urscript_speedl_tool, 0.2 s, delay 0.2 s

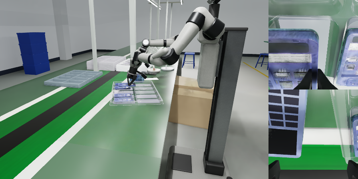R 0 364 1603, -37 93 8, -22 -1 -98, 68. L -37 404 1313, -26 96 1, 6 2 -100, 5. Camera 477, 0 32 95, 100 0 0

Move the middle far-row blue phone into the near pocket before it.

speedl(in_tool([0.002, 0.094, 0.003, -0.10, -0.06, -0.21]), a=5) # right
rq_move(61) # right
speedl(in_tool([0.101, -0.005, -0.029, 0.01, 0.01, 0.04]), a=5) # left
rq_move(255) # left
